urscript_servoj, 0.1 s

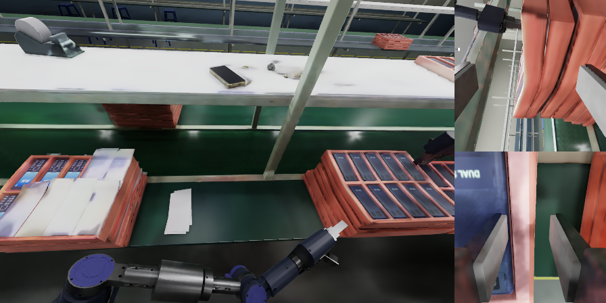R joints 149 -39 -57 -37 -1 105 -43, 603 -838 240, 11 0 -99, 0 -100 0, 27. L joints 42 103 9 -57 64 37 -39, 350 -331 231, 44 -90 -4, -9 0 -100, 64. Camera 203 37 754, 67 -8 -74, -6 -100 5
servoj([2.5929, -0.6817, -0.9929, -0.6517, -0.0257, 1.8299, -0.7500]) # right
rq_move(177) # right
servoj([0.7319, 1.8004, 0.1580, -0.9905, 1.1222, 0.6381, -0.6808]) # left
rq_move(73) # left

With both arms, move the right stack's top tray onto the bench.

servoj([2.5889, -0.6823, -0.9878, -0.6482, -0.0214, 1.8279, -0.7514]) # right
rq_move(179) # right
servoj([0.7341, 1.8046, 0.1587, -0.9902, 1.1181, 0.6407, -0.6731]) # left
